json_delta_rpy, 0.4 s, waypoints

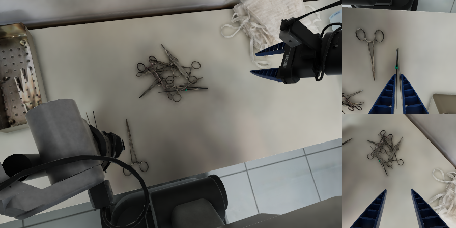R 354 -203 159, 30 47 -83, 83 -56 -2, 47. L 233 223 73, 1 -8 -100, -7 99 -8, 10. Camera 191 172 703, 14 -22 -97, -23 -96 18

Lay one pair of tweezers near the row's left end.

{"right": {"position": {"x": 19.8, "y": 86.0, "z": -63.5}, "rotation": {"roll": -16.9, "pitch": 9.8, "yaw": 37.3}, "grip": 0.21}, "left": {"position": {"x": -23.5, "y": 37.6, "z": -54.5}, "rotation": {"roll": -0.3, "pitch": 0.1, "yaw": -5.7}, "grip": 0.00}}
